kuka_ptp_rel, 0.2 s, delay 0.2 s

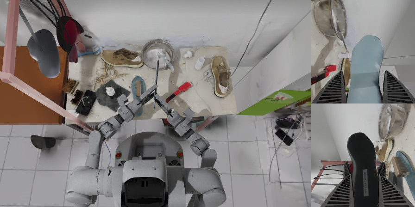R joints -90 4 18 -129 97 -57 1, 407 -53 210, 76 65 -2, 0 -2 -100, 64. L joints 74 13 1 -118 -104 43 4, 458 -40 209, 65 -76 -1, 0 -1 100, 102. Camera 44 -24 1302, 29 -2 -96, -1 -100 1

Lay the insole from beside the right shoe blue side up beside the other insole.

R: PTP_REL {A1 0.02, A2 -0.04, A3 0.00, A4 0.07, A5 0.08, A6 0.01, A7 -0.01}
R: GRIP(30.4)
L: PTP_REL {A1 0.01, A2 0.03, A3 0.02, A4 -0.01, A5 0.00, A6 -0.03, A7 -0.05}
L: GRIP(59.3)
